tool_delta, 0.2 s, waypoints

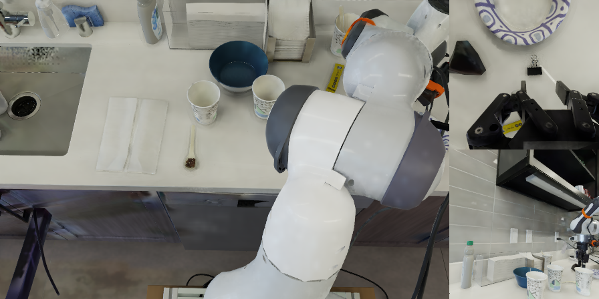R 417 873 579, -1 100 1, -70 0 -72, 49. Camera 954, -1 89 45, 100 1 0

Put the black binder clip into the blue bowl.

R502499500500502500499
